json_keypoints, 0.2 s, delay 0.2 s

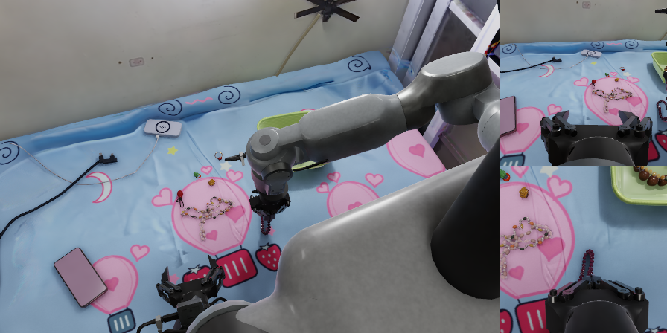R 368 -3 31, 0 0 -100, -18 -98 0, 4. L 302 218 130, 81 -11 -57, -13 -99 1, 89. Camera -52 227 1041, 49 -21 -85, -39 -92 0
{"right": {"points": [368.3, -2.6, 151.1, 370.4, 8.6, 31.1, 366.1, -14.7, 31.2]}, "left": {"points": [204.9, 231.4, 198.5, 295.5, 163.5, 130.8, 309.5, 272.0, 129.2]}}

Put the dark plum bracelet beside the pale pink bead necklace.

{"right": {"points": [363.6, -2.7, 140.6, 365.1, 6.7, 20.6, 361.5, -13.0, 20.7]}}
